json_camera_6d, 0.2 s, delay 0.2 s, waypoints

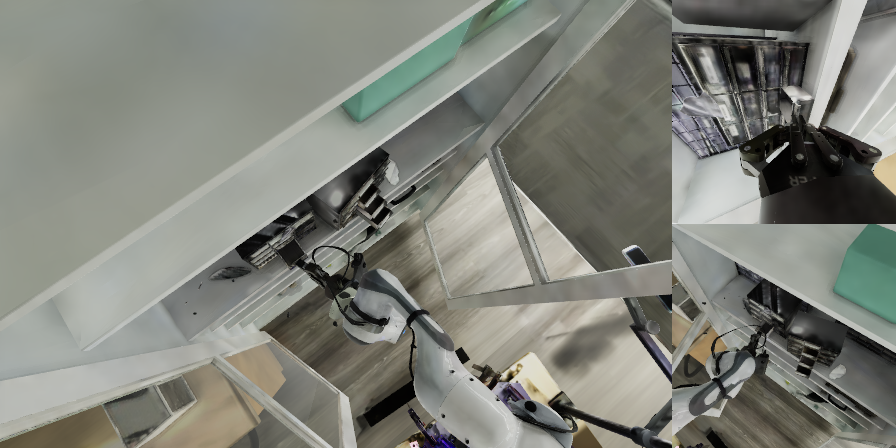R -100 120 1079, -78 -44 45, 20 50 84, 8. Camera 1124, 0 -24 -97
{"arm": {"position": [-0.100, 0.120, 1.079], "rotation": [0.592, -0.747, 0.303, 0.202, 0.502, 0.841], "gripper": 0.008}}

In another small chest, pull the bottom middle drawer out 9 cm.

{"arm": {"position": [-0.082, 0.142, 1.074], "rotation": [0.586, -0.753, 0.298, 0.210, 0.497, 0.842], "gripper": 0.000}}
